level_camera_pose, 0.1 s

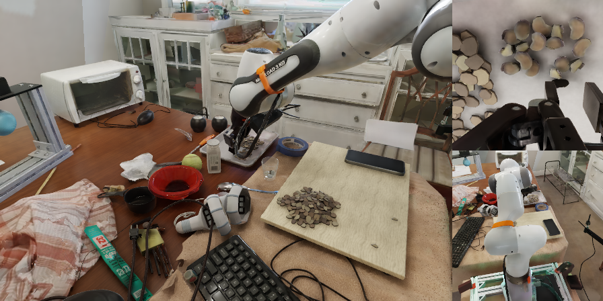R 28 466 809, -17 97 17, -64 2 -77, 27. Camera 501, 0 51 86, 100 0 0
R507617452483597517436502423027

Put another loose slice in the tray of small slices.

R513606446485598515436502423027
